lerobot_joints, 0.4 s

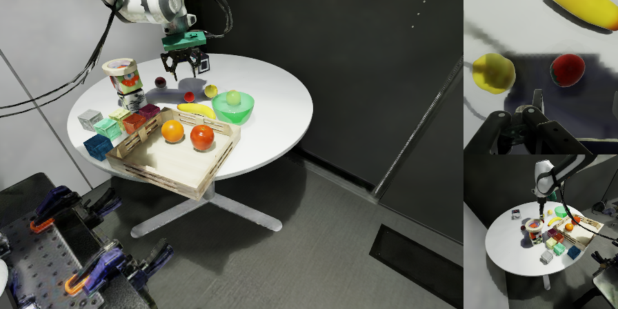R joints 9 58 17 -66 -18 127 -30, 739 272 108, 7 3 -100, -86 51 -5, 68. Camera 205 -412 490, 56 48 -68, 64 -77 -1
{"j1.pos": 8.9, "j2.pos": 58.0, "j3.pos": 17.4, "j4.pos": -65.9, "j5.pos": -18.1, "j6.pos": 126.6, "j7.pos": -30.3, "grip.pos": 77}

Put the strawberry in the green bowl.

{"j1.pos": 9.3, "j2.pos": 59.0, "j3.pos": 17.2, "j4.pos": -63.9, "j5.pos": -18.2, "j6.pos": 126.0, "j7.pos": -30.2, "grip.pos": 77}
